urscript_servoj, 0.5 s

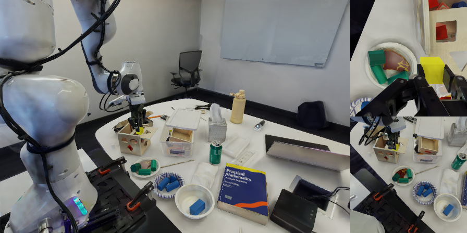R joints 36 18 -5 -144 5 163 93, 399 238 194, 1 2 -100, 92 39 1, 29. Camera -16 -470 649, 63 65 -44, 71 -70 -2
servoj([0.6357, 0.3154, -0.0849, -2.5170, 0.0805, 2.8403, 1.6279])
rq_move(169)

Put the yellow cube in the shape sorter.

servoj([0.7576, 0.4234, -0.0671, -2.3132, 0.0404, 2.7255, 1.7368])
rq_move(255)
